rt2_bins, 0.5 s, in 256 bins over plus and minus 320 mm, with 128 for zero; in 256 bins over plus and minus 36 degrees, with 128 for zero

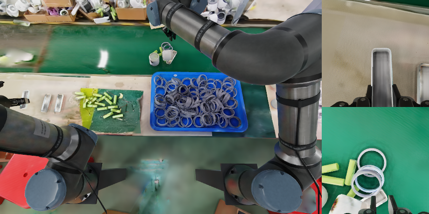R 741 -60 94, 0 0 -100, 51 -86 0, 20. L 361 679 58, 46 8 -88, 17 -99 0, 28. Camera 69 3 747, 36 0 -93, 1 -100 0

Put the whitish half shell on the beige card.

0 129 128 107 128 128 142 180 127 128 117 130 121 128 255
